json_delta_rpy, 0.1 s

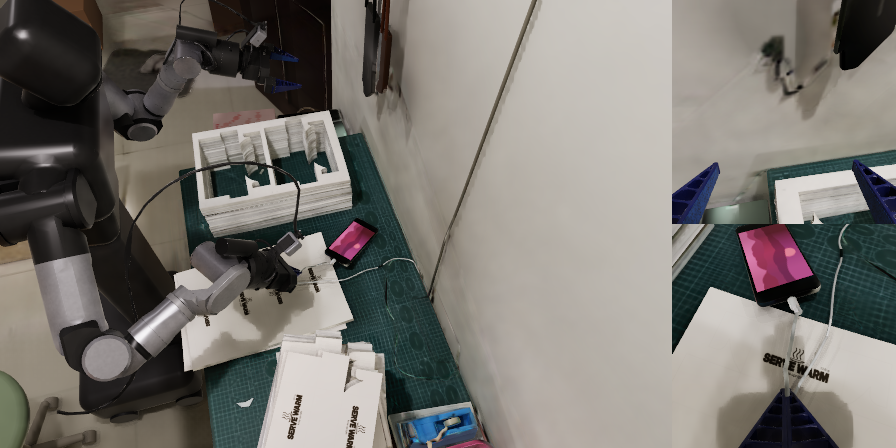R 419 -259 86, 62 26 -74, 41 -91 1, 2. L 537 212 310, 95 -16 -27, -16 -99 1, 103. Camera 366 -827 1201, 14 52 -84, 96 -26 0

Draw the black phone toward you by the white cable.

{"right": {"position": {"x": 0.0, "y": -0.8, "z": 0.1}, "grip": 0.00}}
